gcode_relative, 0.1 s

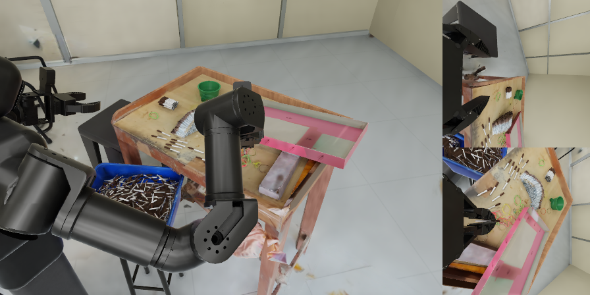R 531 -354 93, 54 27 -80, 52 -85 6, 3. L 473 226 99, 94 -16 -31, -16 -99 3, 94. Camera -141 -671 695, 66 39 -64, 51 -86 0

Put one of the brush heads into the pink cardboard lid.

T1 G91 G1 X13.6 Y-7.6 Z5.1 A-0.2 B-0.5 C-2.8 S0.0
